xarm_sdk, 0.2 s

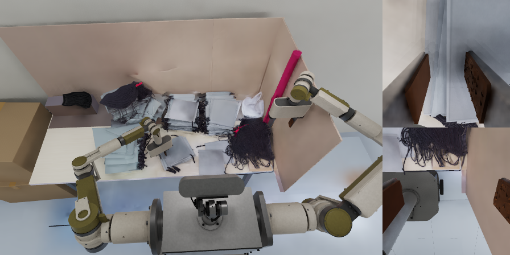R 426 -381 431, 0 -1 -100, -2 -100 1, 84. L 486 219 36, 0 0 -100, 49 -87 0, 31. Camera -122 45 1318, 53 -1 -85, -5 -100 -2
right.set_servo_cartesian([426.0, -380.5, 430.6, 179.6, 0.1, -1.1])
right.set_gripper_position(850)
left.set_servo_cartesian([486.2, 219.4, 36.2, 180.0, -0.2, 29.1])
left.set_gripper_position(316)

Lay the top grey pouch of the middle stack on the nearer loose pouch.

right.set_servo_cartesian([427.9, -381.7, 430.6, 179.7, 0.1, -1.1])
left.set_servo_cartesian([486.2, 219.4, 34.3, 179.9, -0.2, 29.1])
left.set_gripper_position(301)
